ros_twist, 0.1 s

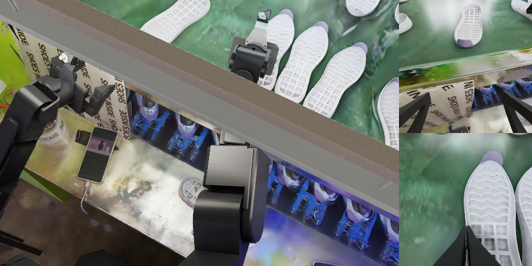R 744 -34 357, 69 13 -71, 18 -98 0, 2. L 491 252 379, 84 -18 -51, -20 -98 0, 94. Camera 167 -190 1264, 33 18 -93, 47 -88 0

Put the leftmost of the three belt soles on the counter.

right_twist: {linear: {x: -0.036, y: 0.010, z: 0.093}, angular: {x: -0.02, y: 0.08, z: 0.00}}
right_gripper: {position: 0.000}
left_twist: {linear: {x: 0.000, y: 0.000, z: 0.000}, angular: {x: 0.00, y: 0.00, z: 0.00}}
left_gripper: {position: 0.095}
